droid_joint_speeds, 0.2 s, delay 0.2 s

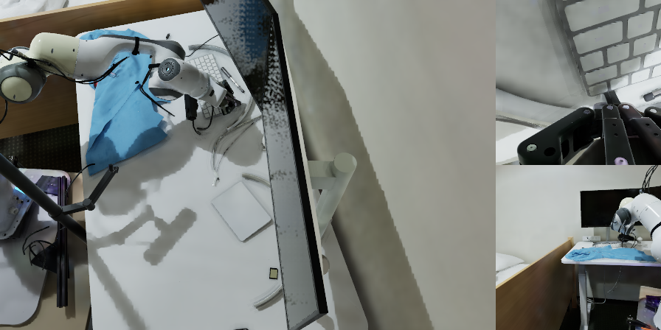R joints -44 52 -32 -76 53 153 -14, 809 331 15, 53 27 -80, -17 96 21, 0. Camera 897 -507 1156, -3 46 -89, 100 5 -1

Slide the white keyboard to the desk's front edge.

[0.04, -0.14, 0.02, -0.22, 0.03, 0.05, -0.10, 1.00]
